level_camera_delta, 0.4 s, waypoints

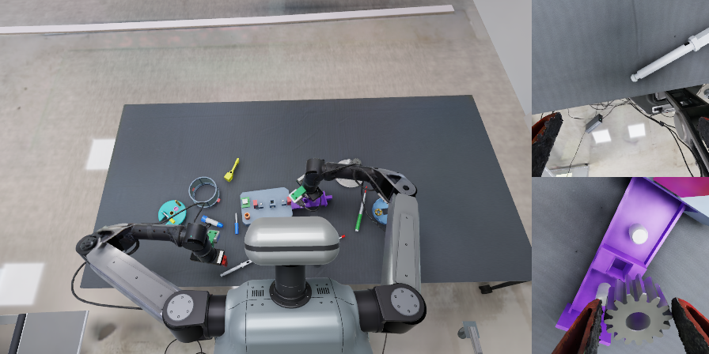R 148 1116 412, -1 100 0, -57 0 82, 42. L -214 1062 131, 6 98 -18, 98 -9 -17, 92. Camera 1189, -2 92 40, 100 2 0

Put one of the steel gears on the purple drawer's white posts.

R463507477499487502458
